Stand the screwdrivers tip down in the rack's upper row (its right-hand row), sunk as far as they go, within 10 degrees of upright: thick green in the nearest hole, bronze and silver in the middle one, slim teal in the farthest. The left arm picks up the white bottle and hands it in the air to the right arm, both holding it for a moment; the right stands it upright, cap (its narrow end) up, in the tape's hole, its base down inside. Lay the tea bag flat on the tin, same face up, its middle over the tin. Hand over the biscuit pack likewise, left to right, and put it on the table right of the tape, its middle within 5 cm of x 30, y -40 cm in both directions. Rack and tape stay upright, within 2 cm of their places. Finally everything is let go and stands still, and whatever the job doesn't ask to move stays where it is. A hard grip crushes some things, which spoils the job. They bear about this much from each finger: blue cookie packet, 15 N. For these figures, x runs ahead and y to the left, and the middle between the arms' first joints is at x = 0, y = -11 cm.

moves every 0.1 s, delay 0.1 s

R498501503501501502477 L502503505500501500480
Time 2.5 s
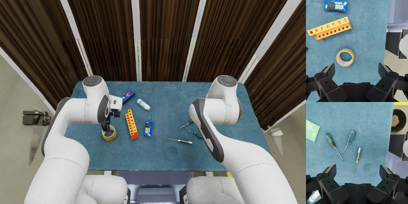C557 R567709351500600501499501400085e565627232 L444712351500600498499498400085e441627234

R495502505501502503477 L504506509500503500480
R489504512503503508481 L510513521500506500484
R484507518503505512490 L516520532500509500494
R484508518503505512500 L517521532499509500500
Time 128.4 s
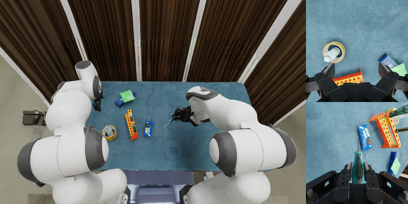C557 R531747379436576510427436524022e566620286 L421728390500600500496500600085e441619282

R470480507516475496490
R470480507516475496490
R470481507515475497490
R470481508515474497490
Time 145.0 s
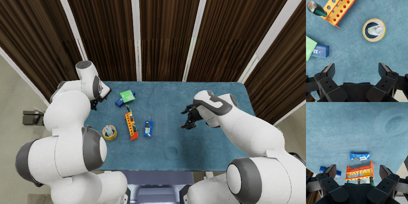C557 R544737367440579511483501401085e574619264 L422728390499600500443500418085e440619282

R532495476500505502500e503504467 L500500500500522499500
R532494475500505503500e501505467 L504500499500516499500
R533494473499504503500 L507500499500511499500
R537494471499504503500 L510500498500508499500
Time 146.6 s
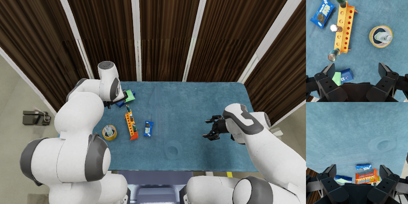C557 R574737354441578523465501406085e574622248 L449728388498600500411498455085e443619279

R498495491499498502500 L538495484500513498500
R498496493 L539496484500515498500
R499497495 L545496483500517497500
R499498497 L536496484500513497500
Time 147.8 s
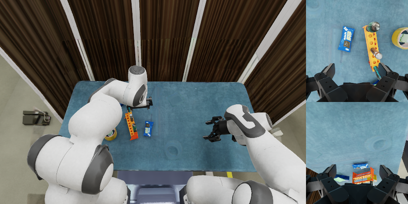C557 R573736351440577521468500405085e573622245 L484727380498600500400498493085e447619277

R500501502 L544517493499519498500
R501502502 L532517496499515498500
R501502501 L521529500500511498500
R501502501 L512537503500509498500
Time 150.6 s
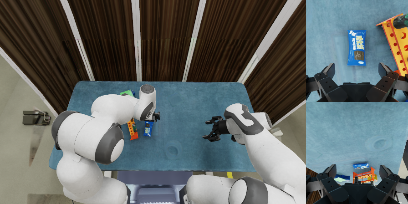C557 R573736351440577521467500406085e571622247 L493759378500600499401500513085e451624297

hold
hold
hold
hold
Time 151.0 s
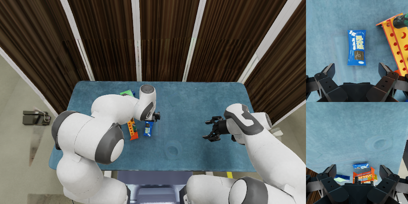C557 R573736351440577521467500406085e571622247 L493759378500600500401500513085e451624297

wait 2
L500504499
L500509499
L500524499
L500538499500501500500
L500536500
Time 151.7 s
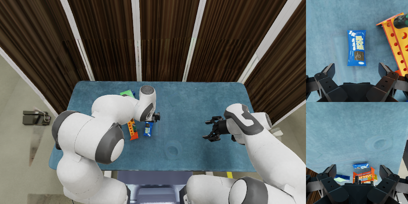C557 R573736352440577521467500406085e571622247 L493761378500600501401500515085e452624299

L501543500
L502547502
L503545502
L503542502
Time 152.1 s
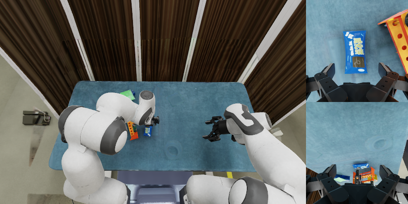C557 R573736352440577521467500406085e571622247 L492774377500600500401500517085e454628306

L504532502
L504522504
L505513505
L505507506
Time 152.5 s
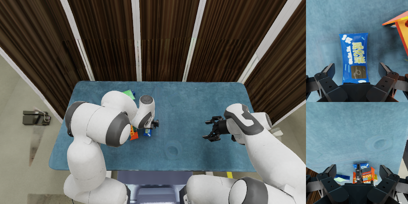C557 R573736352440577521467500406085e571622247 L492780377500600500401500517085e455631311

L505505506
L504505506
L504505505500497500466
L503505504500498500466
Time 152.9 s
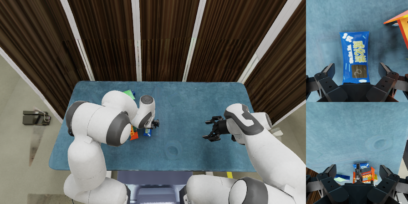C557 R573736352440577521467500406085e571622247 L492780378500600500401500516076e455631312

L502505502500498500470
L501503501500499500480
L501502501500500500489
hold
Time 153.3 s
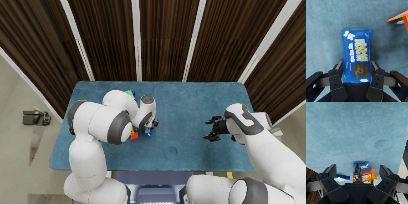C557 R573736352440577521467500406085e571622247 L493781378500600500401500514051e455632313

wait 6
L499494499
L499487499
L499470499
L499454499
L499449498
L499448496
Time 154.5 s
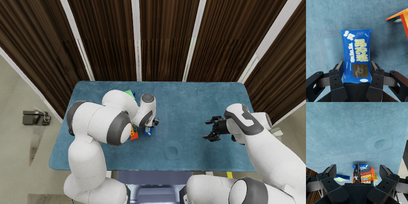C557 R573736352440577521467500406085e571622247 L493776380500600501401500514051e455630310

L498461494
L497474492
L496484491
L496489490
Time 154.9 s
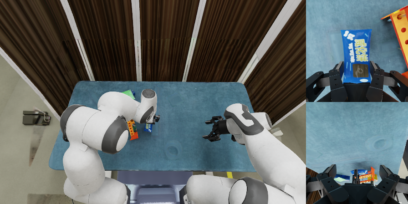C557 R573736352440577521467500406085e571622247 L494768381499600502401499514051e454627305

L496490490
L496490492
L497491495
L498493497
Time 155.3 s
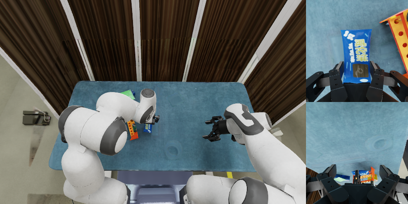C557 R573736352440577521467500406085e571622247 L493767378500600500401500515051e453626303

L499497498
hold
L501502500
L501503501
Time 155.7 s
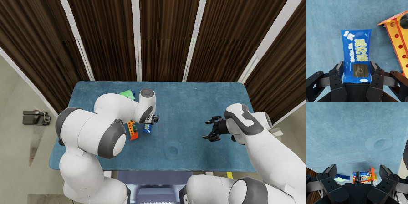C557 R573736351439577521467500406085e571622247 L493765378500600500401500515051e452625301

L502502502
L502502502
L502502502
L502502502
L502502502
L502502502
L502502502
L502502502
L502502502
L502501503
L501501502
hold
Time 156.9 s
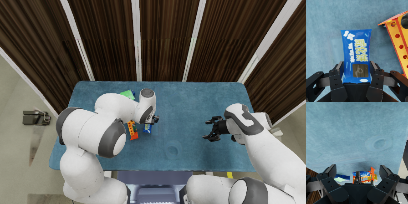C557 R573736351439577521467500406085e571622247 L493766378500600500401500515051e452626301

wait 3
L502497500500498500500
L503494499500497500500
L511490496500492500500
L518487493500487500500
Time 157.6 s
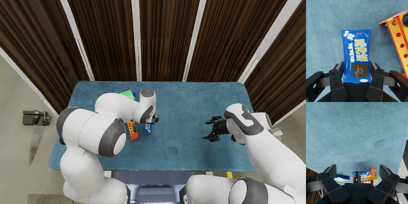C557 R573736351439577521467500406085e571622247 L494765379501600500401501513051e453626302

L529484487500481501500
L536482483500476501500
L540481480499474501500
L540481480499472501500
